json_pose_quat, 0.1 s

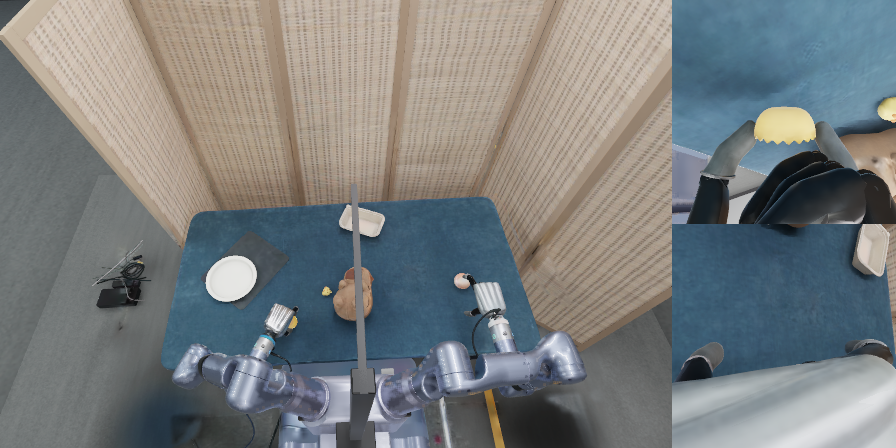R 305 -394 237, 42 49 -77, 89 -5 46, 102, tips -9 66 143, -14 158 146, -23 84 86, -35 87 69, -52 89 61. L 299 206 49, 4 -59 -81, 92 -29 26, 44, tips 28 96 119, 49 132 138, 41 86 80, 48 89 59, 62 90 47. Camera -195 16 1427, 56 1 -83, -2 -100 -3
{"right": {"position": [0.305, -0.394, 0.237], "rotation": [0.012, -0.640, -0.688, -0.342], "gripper": 0.102, "thumb": [-0.009, 0.066, 0.143], "index": [-0.014, 0.158, 0.146], "middle": [-0.023, 0.084, 0.086], "ring": [-0.035, 0.087, 0.069], "little": [-0.052, 0.089, 0.061]}, "left": {"position": [0.299, 0.206, 0.049], "rotation": [0.268, 0.789, 0.531, -0.156], "gripper": 0.044, "thumb": [0.028, 0.096, 0.119], "index": [0.049, 0.132, 0.138], "middle": [0.041, 0.086, 0.080], "ring": [0.048, 0.089, 0.059], "little": [0.062, 0.090, 0.047]}}

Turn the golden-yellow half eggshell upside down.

{"left": {"position": [0.299, 0.200, 0.052], "rotation": [0.193, 0.849, 0.489, -0.047], "gripper": 0.000, "thumb": [0.029, 0.095, 0.119]}}
